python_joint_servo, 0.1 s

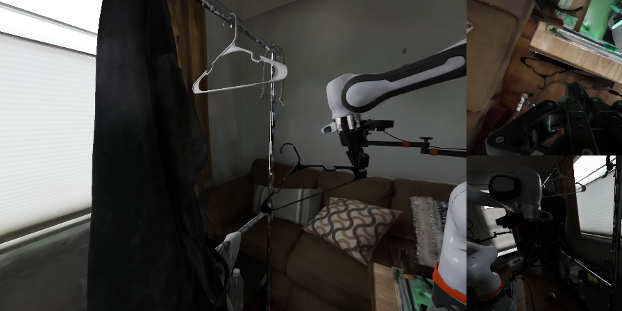R joints -10 -41 -14 -144 -20 91 -40, 228 -184 670, -27 -12 -95, -39 92 0, 6. Camera 216 601 854, 58 -79 -17, -81 -59 -1
arm.servo_j([-0.176, -0.723, -0.237, -2.516, -0.350, 1.582, -0.705])
arm.gripper.move(0.006)

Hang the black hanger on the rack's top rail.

arm.servo_j([-0.153, -0.732, -0.199, -2.343, -0.219, 1.489, -0.662])
arm.gripper.move(0.000)
